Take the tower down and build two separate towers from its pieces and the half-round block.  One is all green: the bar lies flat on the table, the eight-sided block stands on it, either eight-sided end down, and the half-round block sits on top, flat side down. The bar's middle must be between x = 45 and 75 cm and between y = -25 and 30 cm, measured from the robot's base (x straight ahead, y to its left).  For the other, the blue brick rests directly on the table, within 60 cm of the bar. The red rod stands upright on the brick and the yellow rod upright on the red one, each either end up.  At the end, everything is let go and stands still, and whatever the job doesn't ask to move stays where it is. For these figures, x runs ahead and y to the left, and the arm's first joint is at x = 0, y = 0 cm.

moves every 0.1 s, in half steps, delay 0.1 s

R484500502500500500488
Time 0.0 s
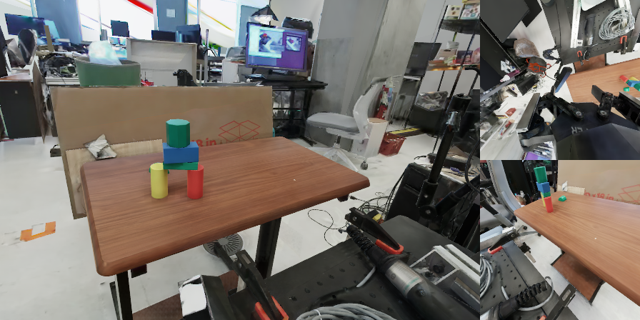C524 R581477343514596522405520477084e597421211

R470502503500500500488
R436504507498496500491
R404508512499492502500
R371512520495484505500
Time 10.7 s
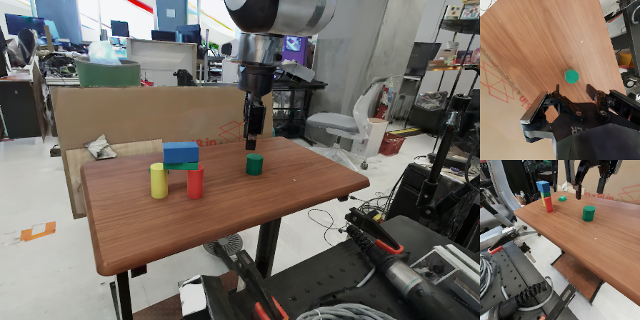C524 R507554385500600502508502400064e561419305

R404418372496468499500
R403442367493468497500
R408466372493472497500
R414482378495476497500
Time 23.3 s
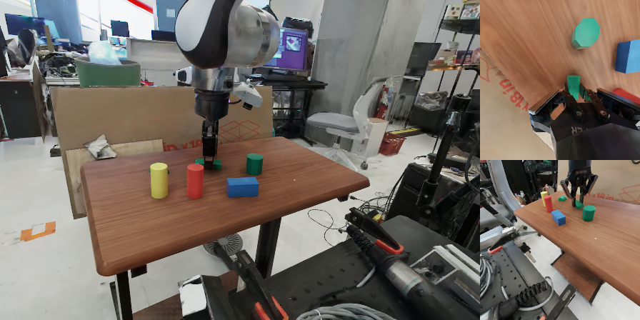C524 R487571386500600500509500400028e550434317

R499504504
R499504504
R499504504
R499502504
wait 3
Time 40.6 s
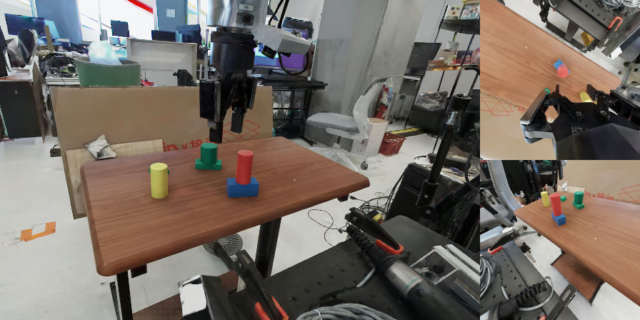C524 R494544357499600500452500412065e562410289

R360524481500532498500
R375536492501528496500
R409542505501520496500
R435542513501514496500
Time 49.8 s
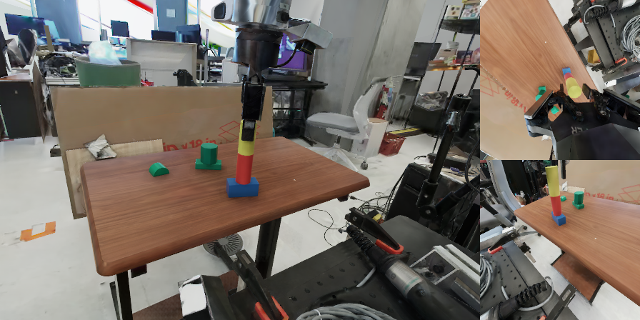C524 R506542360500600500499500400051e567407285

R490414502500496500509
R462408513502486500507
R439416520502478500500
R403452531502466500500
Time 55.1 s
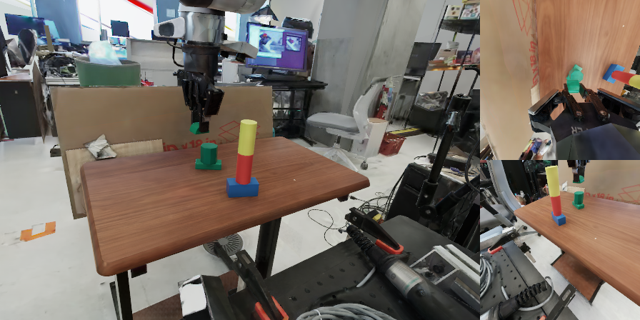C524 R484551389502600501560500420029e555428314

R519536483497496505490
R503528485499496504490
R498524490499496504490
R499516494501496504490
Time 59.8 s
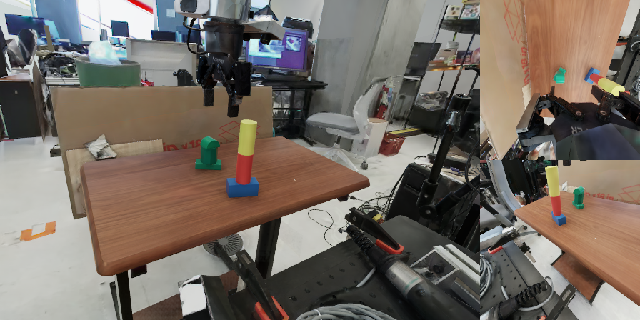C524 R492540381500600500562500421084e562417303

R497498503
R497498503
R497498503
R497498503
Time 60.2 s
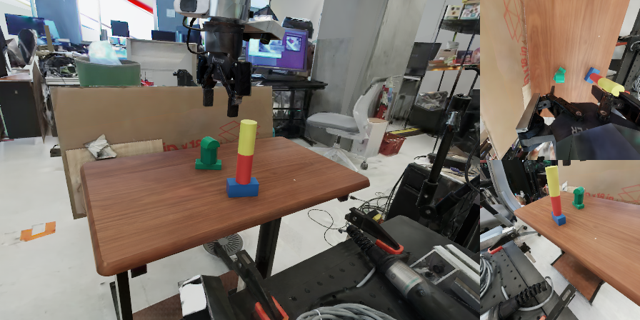C524 R491540381500600500562500421084e562417303

R499498504
R499500504
R499500502
hold
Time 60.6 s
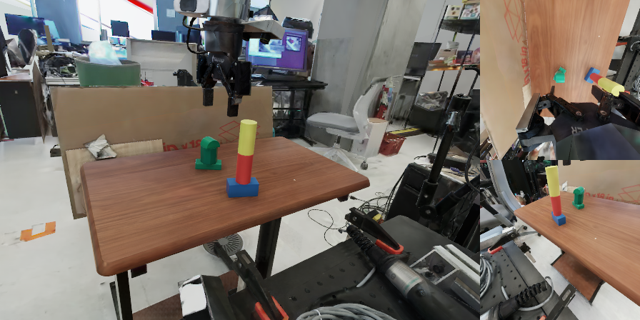C524 R491540381500600500562500421084e562417303

hold
hold
hold
hold
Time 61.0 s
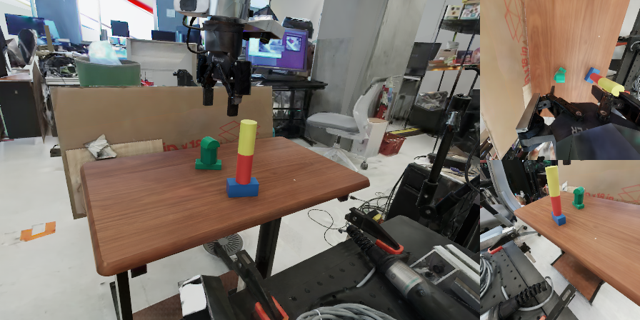C524 R491539381500600500562500421084e562417303

done
